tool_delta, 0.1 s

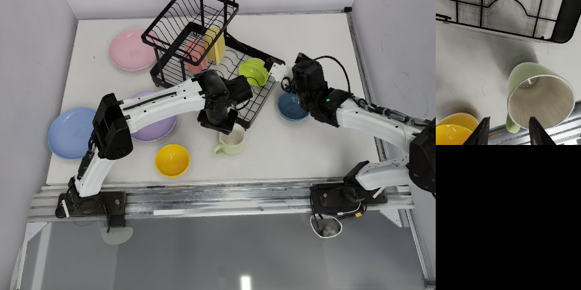R 226 784 602, 1 37 93, -28 89 -35, 49. L -8 878 438, 5 99 9, 93 -2 -36, 43. Camera 1009, -1 92 40, 100 2 0

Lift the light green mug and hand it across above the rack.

R500500500500500500501 L502499516499500503499
